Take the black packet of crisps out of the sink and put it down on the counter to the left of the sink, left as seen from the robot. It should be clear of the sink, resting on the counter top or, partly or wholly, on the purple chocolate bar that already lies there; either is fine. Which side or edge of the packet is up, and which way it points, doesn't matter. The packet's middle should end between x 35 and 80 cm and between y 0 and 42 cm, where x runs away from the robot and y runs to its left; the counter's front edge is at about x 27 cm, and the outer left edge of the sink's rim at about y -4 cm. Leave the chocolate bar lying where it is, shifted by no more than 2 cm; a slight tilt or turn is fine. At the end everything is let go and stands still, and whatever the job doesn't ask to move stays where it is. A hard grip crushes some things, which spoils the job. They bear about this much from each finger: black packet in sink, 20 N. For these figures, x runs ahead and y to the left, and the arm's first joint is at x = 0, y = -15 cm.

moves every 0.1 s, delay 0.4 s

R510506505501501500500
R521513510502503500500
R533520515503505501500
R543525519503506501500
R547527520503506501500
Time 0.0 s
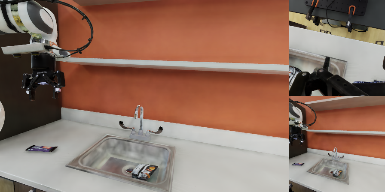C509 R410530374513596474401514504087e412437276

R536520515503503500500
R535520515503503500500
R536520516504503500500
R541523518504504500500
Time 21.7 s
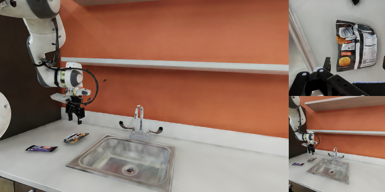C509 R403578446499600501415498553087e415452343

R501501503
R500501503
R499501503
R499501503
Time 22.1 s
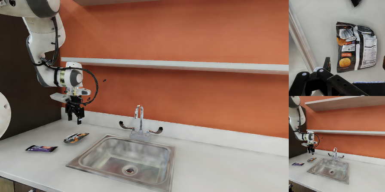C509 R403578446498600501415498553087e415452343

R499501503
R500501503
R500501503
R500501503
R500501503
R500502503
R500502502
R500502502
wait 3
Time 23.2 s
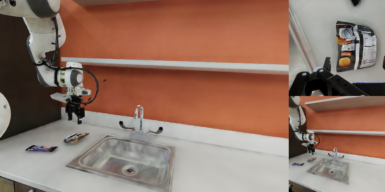C509 R403578446498600501415498552087e416452343

hold
hold
hold
hold
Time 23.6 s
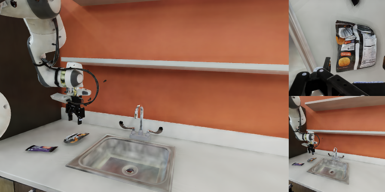C509 R403578446498600501415498552087e416452343

hold
hold
hold
hold
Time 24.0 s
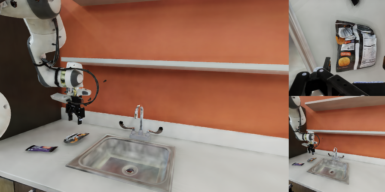C509 R403578446498600501415498552087e416453343

hold
hold
hold
hold
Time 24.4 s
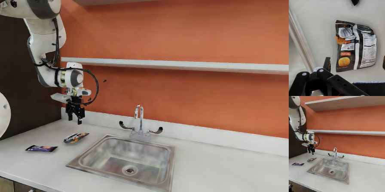C509 R403578446498600501415498552087e416453343

done
